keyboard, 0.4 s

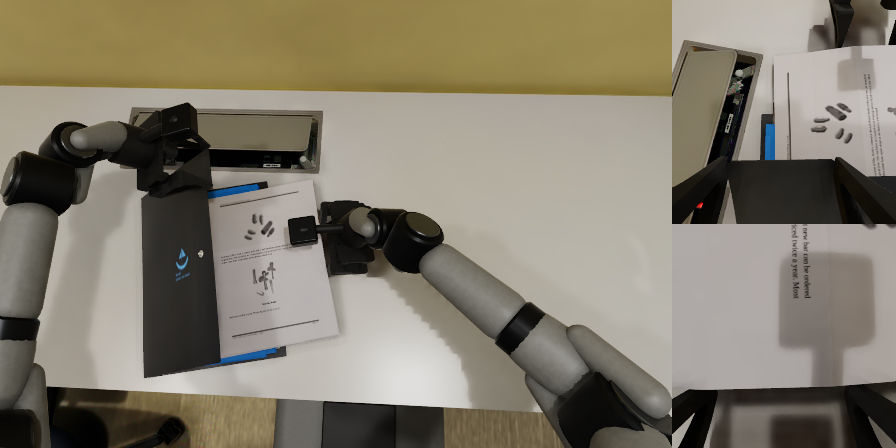R -47 771 196, -47 88 -7, -15 0 99, 79. L -237 630 295, 63 77 9, 14 0 -99, 66. Camera 801, -4 95 30, 100 5 0

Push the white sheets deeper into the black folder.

R> a56 f5 s9 L> x11
